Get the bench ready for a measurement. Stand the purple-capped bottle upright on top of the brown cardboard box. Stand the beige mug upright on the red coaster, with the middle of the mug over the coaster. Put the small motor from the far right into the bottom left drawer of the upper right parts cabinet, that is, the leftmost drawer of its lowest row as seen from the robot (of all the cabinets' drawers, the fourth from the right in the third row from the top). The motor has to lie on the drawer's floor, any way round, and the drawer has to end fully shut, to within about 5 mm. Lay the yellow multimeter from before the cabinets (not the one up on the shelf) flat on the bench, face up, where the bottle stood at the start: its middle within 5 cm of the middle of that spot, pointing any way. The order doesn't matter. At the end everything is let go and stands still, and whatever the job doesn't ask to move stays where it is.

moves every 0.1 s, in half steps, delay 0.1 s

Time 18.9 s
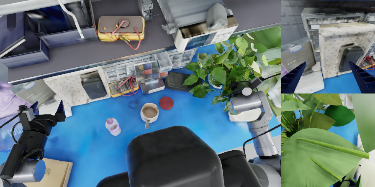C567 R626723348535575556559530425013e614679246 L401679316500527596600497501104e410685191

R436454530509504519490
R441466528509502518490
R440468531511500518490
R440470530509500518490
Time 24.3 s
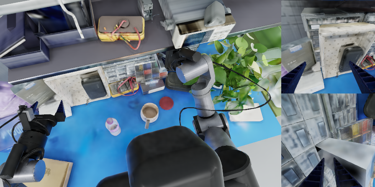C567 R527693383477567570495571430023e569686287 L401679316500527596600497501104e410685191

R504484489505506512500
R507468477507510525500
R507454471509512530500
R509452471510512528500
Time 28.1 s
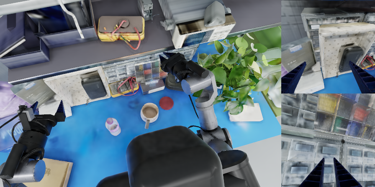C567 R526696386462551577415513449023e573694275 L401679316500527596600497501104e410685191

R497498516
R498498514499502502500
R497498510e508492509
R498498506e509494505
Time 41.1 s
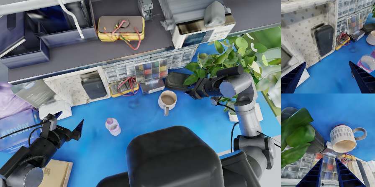C567 R558718342462588528441499420032e607682264 L427695302538547580590504456104e405674183

L554540467487528507500
L554540467487528507500
L554538467487528507500
L554536469487526507500
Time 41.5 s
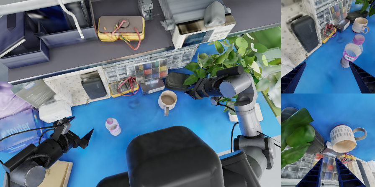C567 R558718342462588528441499420032e607682264 L436702296548554569580504441104e403672184

L533522481492516504500
L530518484494514505500
L531520480492516504500
L534520479492518504500
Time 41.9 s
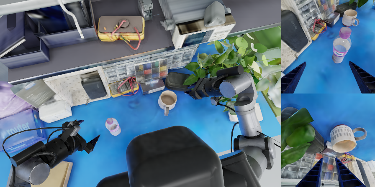C567 R558718342462588528441499420032e607682264 L444707291555560558572502430104e401671187

L523514486495512503500
L518512491495508503500
L516512490495508503500
L516510490497508501500
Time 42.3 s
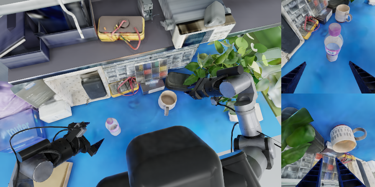C567 R558718342462588528441499420032e607682264 L447710290557563553568501426104e399671188

L513508492497508501500
L513508493497506501500
L511508493497506501500
L511508491497506501500
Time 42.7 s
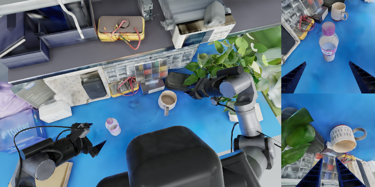C567 R558718342462588528441499420032e607682264 L450711288559564550564500424104e399671190

L508506494497506501500
L505504497
hold
hold
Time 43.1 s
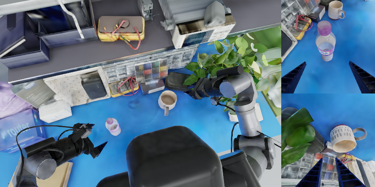C567 R558718342462588528441499420032e607682264 L451712288560564548563500422104e398671192

hold
L515514513
L529526528
L539528535
L539528535
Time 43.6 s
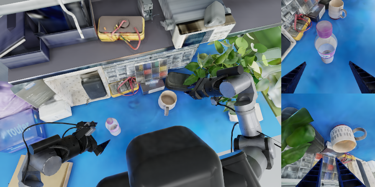C567 R558718342462588528441499420032e607682264 L455716292559565548563500422104e399674196

L538526533
L538526533
L535524530
L530520526
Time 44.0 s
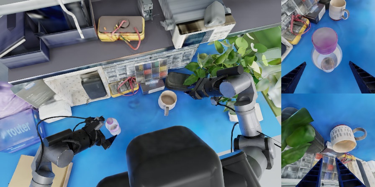C567 R558718342462588528441499420032e607682264 L463722299559565547562500422104e401680203

L516510516501500498460
L506502506501500498460
L501500503500500500460
L504498501500500500474
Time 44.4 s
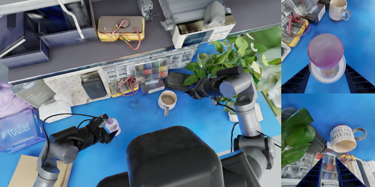C567 R558718342462588528441499420032e607682264 L464723300560565547562500422059e402682206

L502500501500498500486
L502500501500500500487
L502500501500500500487
hold
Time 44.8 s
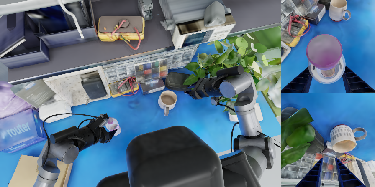C567 R558718342462588528441499420032e607682264 L464723300559565548563500422059e402682206

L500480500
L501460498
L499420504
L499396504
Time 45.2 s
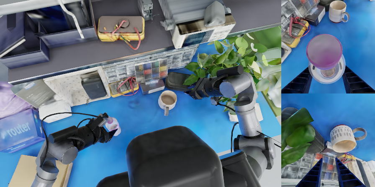C567 R558718342462588528441499420032e607682264 L464716299560565547563498422059e400680207

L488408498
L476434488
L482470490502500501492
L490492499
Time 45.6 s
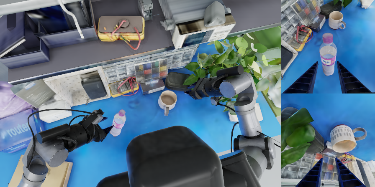C567 R558718342462588528441499420032e607682264 L462702298560565548562500422046e396674209

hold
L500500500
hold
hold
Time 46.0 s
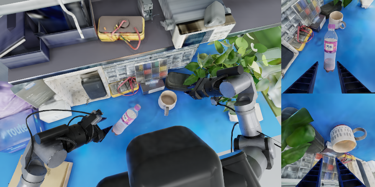C567 R558718342462588528441499420032e607682264 L462702298560565548562500422046e396674208

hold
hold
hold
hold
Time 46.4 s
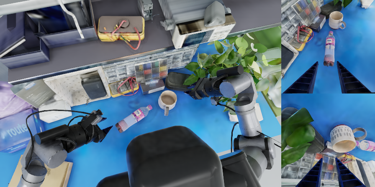C567 R558718342462588528441499420032e607682264 L462702298560564548562500422046e396674208

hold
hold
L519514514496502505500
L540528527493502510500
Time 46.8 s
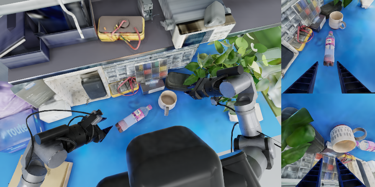C567 R558718342462588528441499420032e607682264 L463703299559566547563500422046e397675212

L553534531490504512500
L553536531490504512500
L551536533492504512505
L551536531492504512505
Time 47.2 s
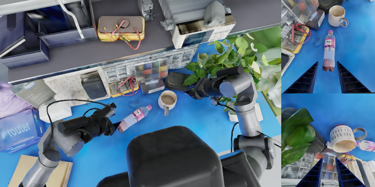C567 R558718342462588528441499420032e607682264 L473710306554573542562500421047e401678228

L549536530490504512505
L549536532490504512500
L548536534492502512500
L549538532491502514500
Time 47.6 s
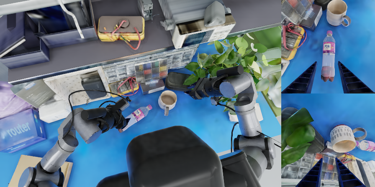C567 R558718342462588528441499420032e607682264 L483717313548580537560501420052e410681243

L549538530489504513500
L547536531489504513500
L544538533489502513506
L546538533490502512506
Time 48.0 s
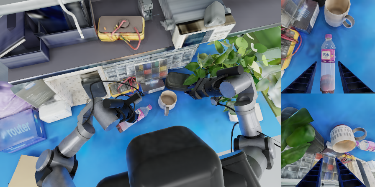C567 R558718342462588528441499420032e607682264 L494725319542586530558500419054e422681256

L546538533492502512505
L542536532491502514500
L524522518493500508500
L520520517495500509500
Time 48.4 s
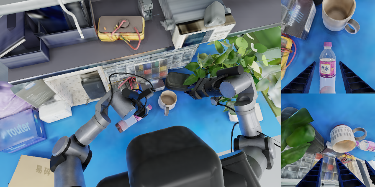C567 R558718342462588528441499420032e607682264 L503731325536590525557500418059e434679265

L523524520495500509500
L526522519495502509500
L512514514496500505500
L511510512497502503500e515478519
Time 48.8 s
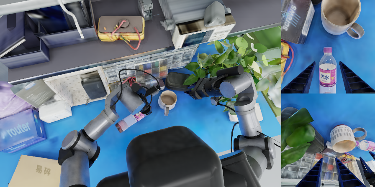C567 R558718342462588528441499420032e607682264 L508735328532592522557500418059e441677269

L512512510496502505500e512476521
L507510511498500506500
L508510507
L508508507497500503500
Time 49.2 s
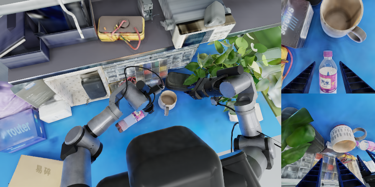C567 R558718342462588528441499420032e607682264 L510737330530593521557500418059e444674272

L508508509e514480515
L508508507e512478516
L500508508499500504500
L494504505
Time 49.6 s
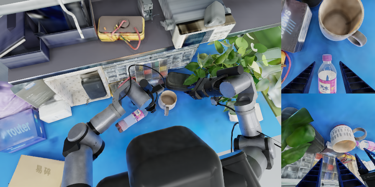C567 R558718342462588528441499420032e607682264 L512738331529594519557500418059e447672273

hold
hold
hold
L501522498499504502495
L503540499499508502495
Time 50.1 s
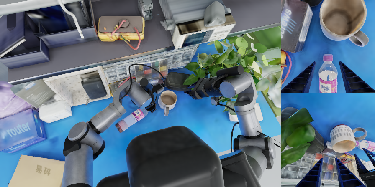C567 R558718342462588528441499420032e607682264 L512740331529594519555500416056e448672274

L503534497
L498528499500500500495
L500526500500502500495
L499528497500502500495e499494504
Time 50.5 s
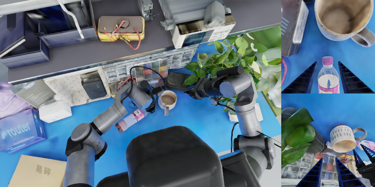C567 R558718342462588528441499420032e607682264 L513746331529594518553500415050e449672273

L501522498e496490505
L492516504501500503495
L495514503
L499514502
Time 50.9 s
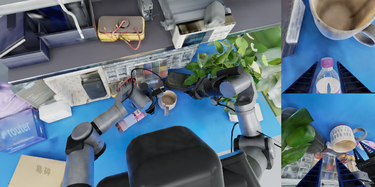C567 R558718342462588528441499420032e607682264 L512749331529594518553500415045e449672273

L500516500
L500516500
L500510500500500500495
L500504500500500500495e496492505
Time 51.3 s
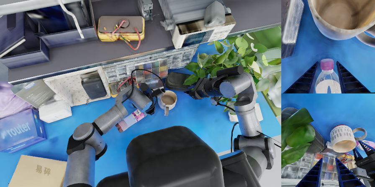C567 R558718342462588528441499420032e607682264 L513752331529594518553500415042e450672273

L498502499500500500495e496490505
L494500505500500500495
L497500501500500500495
L497498503500498500495
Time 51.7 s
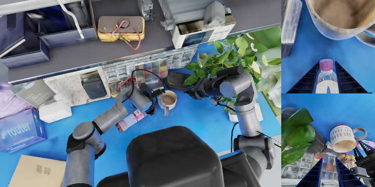C567 R558718342462588528441499420032e607682264 L512752331529594518552500415036e450672274

L500500500500500500495
L500500500500500500495
L500500500500500500495
L500500500500500500495
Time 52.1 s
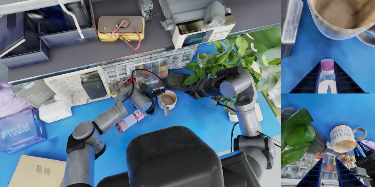C567 R558718342462588528441499420032e607682264 L512752331529594518553500415030e450672274

L500500500500500500495
L500500500500500500495
L500500500500500500508
hold
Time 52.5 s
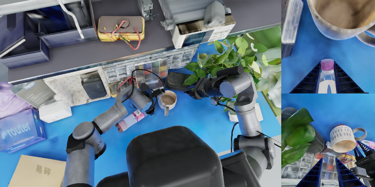C567 R558718342462588528441499420032e607682264 L512752331529594518553500415030e450672274

hold
hold
hold
L493470496
L486438491
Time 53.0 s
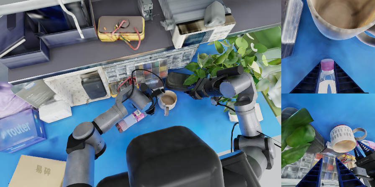C567 R558718342462588528441499420032e607682264 L511748330529594518553500415030e446670274

L482422490
L483422488
L478426485
L474426483
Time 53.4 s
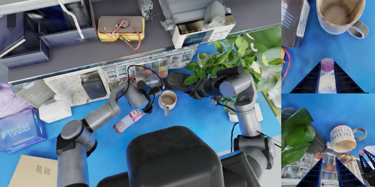C567 R558718342462588528441499420032e607682264 L506733327529594517553500415030e438665275

L469430480
L467432479
L462438475
L458440474
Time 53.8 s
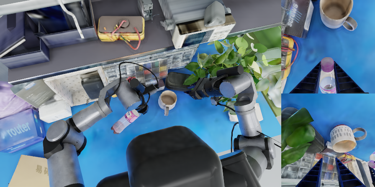C567 R558718342462588528441499420032e607682264 L499722323529594517553500415030e429661274

L455444471
L451448468
L449456467
L449460467
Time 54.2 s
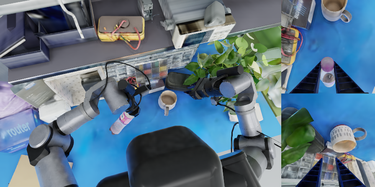C567 R558718342462588528441499420032e607682264 L489712317529594518553500415030e419657270

L446466466
L446470466
L444476466
L442478463
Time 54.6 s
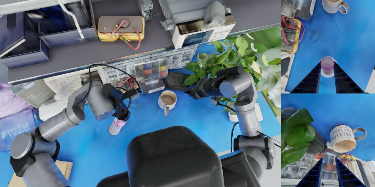C567 R558718342462588528441499420032e607682264 L477705309529594518553500415029e407653262

L439484462
L442490465
L465496478
L471500480
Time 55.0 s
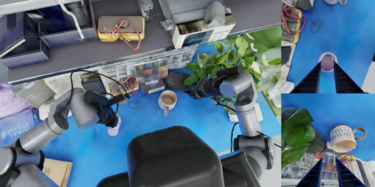C567 R558718342462588528441499420032e607682264 L467703303529594518553500415029e399651253

L469500478
L467502479
L474502483
L479502487
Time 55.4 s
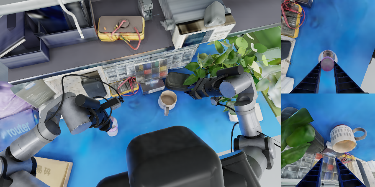C567 R558718342462588528441499420032e607682264 L462703300529594518553500415030e396650249

L483502488
L486502491
L488502492
L488502492
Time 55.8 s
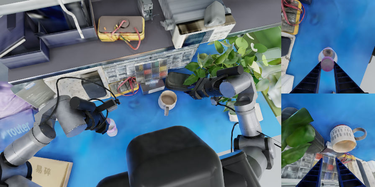C567 R558718342462588528441499420032e607682264 L459703298529594518553500415030e393649245

L486502491
L490502493
L495502496
hold
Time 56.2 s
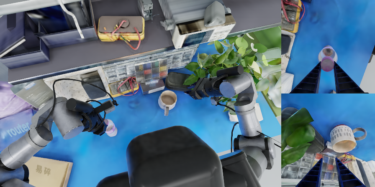C567 R558718342462588528441499420032e607682264 L457703297529594518553500415030e392648243

hold
hold
L499454497500500500505
L499406497
L485386502504498501500
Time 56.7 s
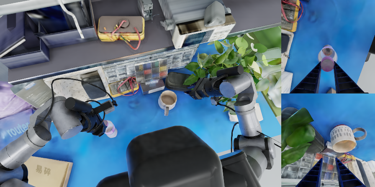C567 R558718342462588528441499420032e607682264 L457692295529594516552499415029e391643242

L469398490504496501500
L454440479504494501500
L446474473504492499500
L442496463500492500500e474456410
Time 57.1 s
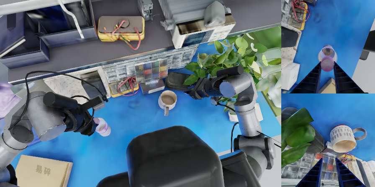C567 R558718342462588528441499420032e607682264 L447682290528594519556500417029e388633233

L442496463500492500500e482446404
L441498462500492500500
L441500462500492500500
L441502462500492500500
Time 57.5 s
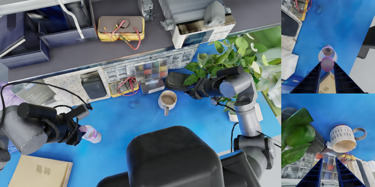C567 R558718342462588528441499420032e607682264 L436681282529594520559499419029e390616214

L439502462499492502500
L425504460501486504500e459700477
L430502461501486503500e419798491
L442502459500494500500e411824502
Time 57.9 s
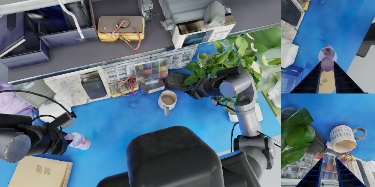C567 R558718342462588528441499420032e607682264 L426681276526594522565500424029e396602200

L431504451500494500500e426814502
L424504447501494498500e439804500
L421506446501492496500e450790499
L423508444502494494500e461772503
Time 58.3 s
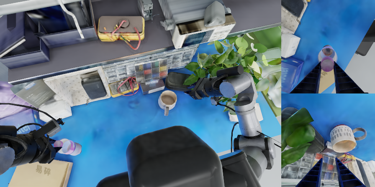C567 R558718342462588528441499420032e607682264 L414680269522595523568502427029e393615190

L426510448502494494500e472744508
L435508454502494494500e483700515
L440500464501492496500e490652520
L439498466500492500500e494624519
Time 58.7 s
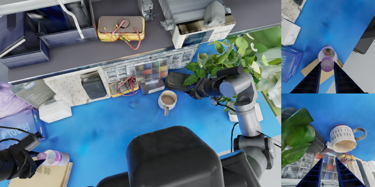C567 R558718342462588528441499420032e607682264 L399682258524594524572499430029e393631181

L438498464502492501500e495612517
L440496464502492501500e496600513
L438496464502490501500e496586513
L438496464502492501500e496574513
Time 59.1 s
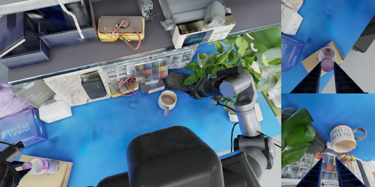C567 R558718342462588528441499420032e607682264 L389682251523594525575500434029e395635178

L444498466500492500500e495560511
L464498480500494500500e494546513
L471506485502496501500e496540507
L471512485502496501500e499532502
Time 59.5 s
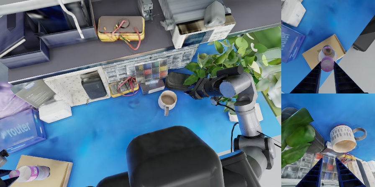C567 R558718342462588528441499420032e607682264 L380682245522594526577500436029e396636176

L472514483e500522500
L478512489e500512500
L487514494e501506498
L494514498
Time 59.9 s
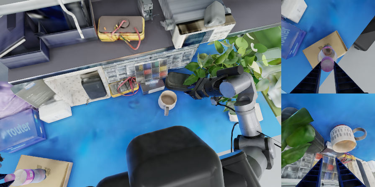C567 R558718342462588528441499420032e607682264 L376686243521594526578500437029e397637175

L496514501500498500500
L497514501
L497514501
L498514499e504488493
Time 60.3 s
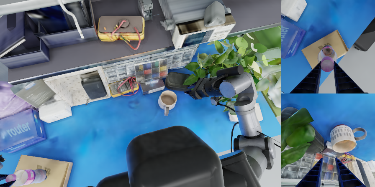C567 R558718342462588528441499420032e607682264 L376689243521594527579500438029e397637174

L498510499e504484493
L498504499
hold
hold
